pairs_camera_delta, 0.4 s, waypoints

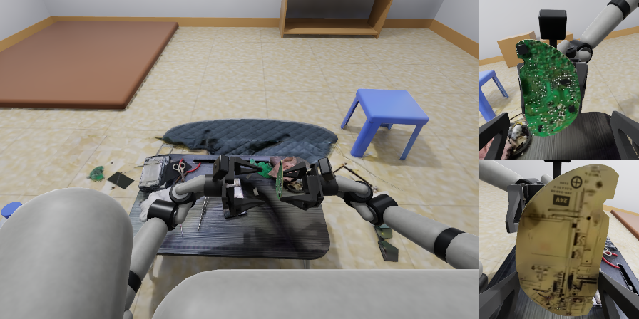R 113 71 623, -100 3 2, -2 -86 52, 68. L 49 65 595, 100 0 0, 0 84 -55, 89. Base. Camera 656, 0 -70 -71

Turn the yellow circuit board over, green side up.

R: position x=+0 y=+1 z=-3 rotation rx=-0.8 ry=-0.2 rz=+1.5 grip=-11 | L: position x=+6 y=+0 z=+0 | base forward=+0 left=+0 turn_left=+0.0
